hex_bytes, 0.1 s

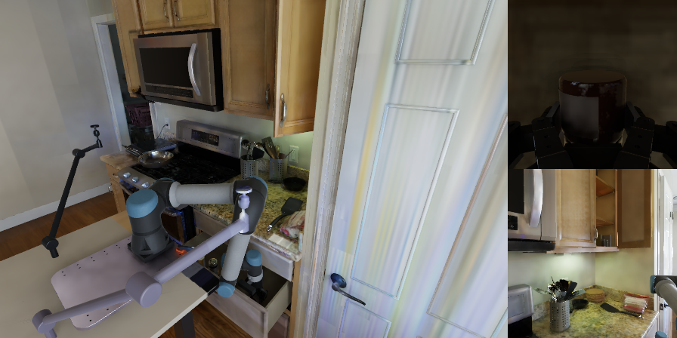R 13 1146 950, 5 100 6, -78 0 62, 55. Camera 790, 0 40 92, 100 0 0

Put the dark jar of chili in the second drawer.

8057FF815800800800D4C
